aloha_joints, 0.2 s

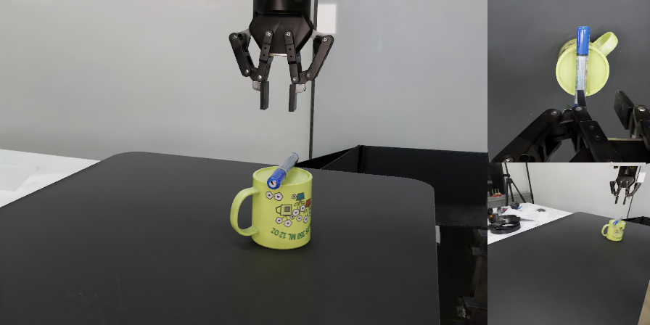R joints -11 14 -26 -126 10 139 43, 448 -322 199, 2 2 -100, 100 6 2, 36. Camera 264 328 316, 32 -90 -29, -94 -34 0
[-0.183, 0.239, -0.448, -2.206, 0.179, 2.423, 0.759, 0.40]

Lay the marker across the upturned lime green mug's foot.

[-0.153, 0.216, -0.473, -2.233, 0.128, 2.430, 0.819, 0.41]
